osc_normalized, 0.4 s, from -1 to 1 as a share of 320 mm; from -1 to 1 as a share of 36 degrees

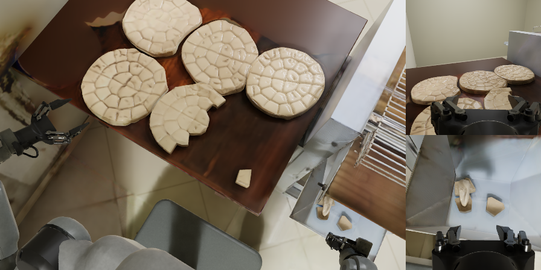R 439 -416 -183, 40 7 -91, 16 -99 -1, 65. L 293 451 236, 89 -36 -28, -37 -93 1, 89. Camera 133 -38 1217, 27 16 -95, 51 -86 0

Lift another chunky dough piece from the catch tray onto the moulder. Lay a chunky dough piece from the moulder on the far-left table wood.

[0.088, -0.080, -0.094, -0.011, 0.029, -0.059, -0.46, 0.000, 0.000, 0.000, 0.000, 0.000, 0.000, -1.00]
